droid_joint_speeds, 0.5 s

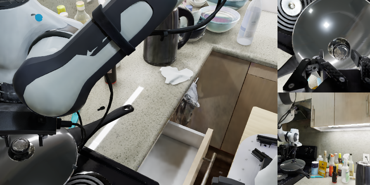R joints 7 16 21 -116 -5 143 81, 574 298 182, 16 12 -98, 74 64 20, 66. Camera 166 477 669, 37 -64 -68, -86 -50 0

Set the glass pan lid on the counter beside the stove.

[0.00, 0.03, 0.00, 0.00, -0.02, 0.02, 0.01, 0.25]
